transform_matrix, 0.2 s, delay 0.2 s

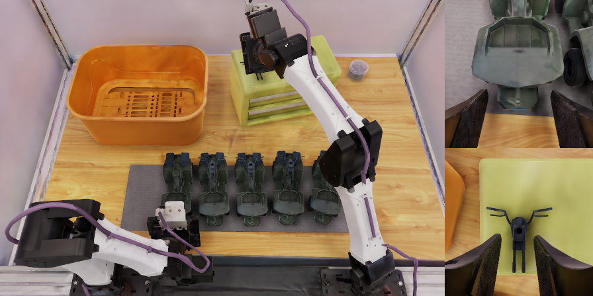R 524 -56 226, 73 16 -66, 22 -98 1, 35. L 150 153 40, 94 5 -35, 4 -100 -1, 68. Camera -183 21 969, 51 2 -86, 1 -100 -1
right matrix: 0.647 0.218 0.731 0.524 0.149 -0.976 0.159 -0.056 0.748 0.006 -0.664 0.226; gripper: 0.035
left matrix: 0.349 0.045 0.936 0.150 0.006 -0.999 0.045 0.153 0.937 -0.010 -0.349 0.040; gripper: 0.068

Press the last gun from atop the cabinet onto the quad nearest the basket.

right matrix: 0.650 0.214 0.729 0.528 0.151 -0.977 0.152 -0.056 0.744 0.012 -0.668 0.211
left matrix: 0.347 0.043 0.937 0.150 0.018 -0.999 0.039 0.154 0.938 0.003 -0.347 0.040; gripper: 0.069
